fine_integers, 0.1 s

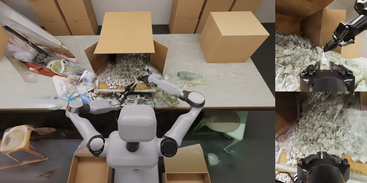R 668 -15 224, 55 48 -68, 16 -86 -48, 5. L 638 2 190, 80 -60 1, -60 -79 11, 28. Camera -165 -46 1307, 54 2 -84, 1 -100 -2
66812,-1482,22351,-24838,-104,-8088,493,63761,216,19020,18352,-5102,17857,2837

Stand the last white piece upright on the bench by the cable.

66966,-1611,22550,-24841,-84,-8099,0,63081,690,19043,18374,-5090,17858,2865
